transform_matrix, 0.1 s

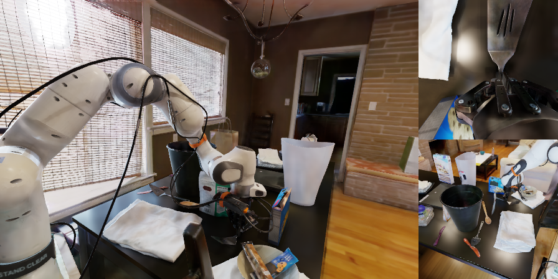R 608 -193 15, 0 0 -100, -1 100 0, 10. Camera 6 -610 534, 69 69 -20, 71 -70 3
matrix: -1.000 -0.010 -0.004 0.608 -0.010 1.000 0.001 -0.193 0.004 0.001 -1.000 0.015; gripper: 0.010

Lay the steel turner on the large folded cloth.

matrix: -1.000 -0.012 -0.005 0.605 -0.012 1.000 0.002 -0.193 0.005 0.002 -1.000 0.017; gripper: 0.000
